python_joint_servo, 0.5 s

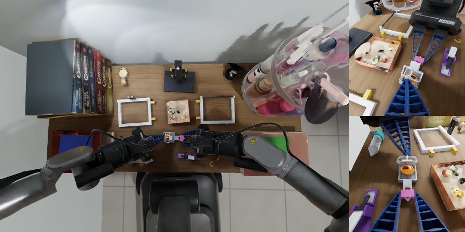R joints -25 -49 59 -84 58 -31 -10, 276 -44 12, 9 82 -57, 99 -11 0, 25. L joints -40 59 -85 -102 8 -4 56, 286 46 47, 26 -78 -58, -95 -31 0, 0. Camera 319 -39 700, 7 4 -100, -5 -100 -5
right.servo_j([-0.431, -0.860, 1.037, -1.475, 1.012, -0.543, -0.176])
right.gripper.move(0.025)
left.servo_j([-0.694, 1.029, -1.478, -1.781, 0.145, -0.067, 0.972])
left.gripper.move(0.000)

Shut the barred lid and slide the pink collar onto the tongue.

right.servo_j([-0.438, -0.861, 1.046, -1.480, 1.019, -0.532, -0.161])
right.gripper.move(0.000)
left.servo_j([-0.692, 1.025, -1.477, -1.781, 0.146, -0.067, 0.972])
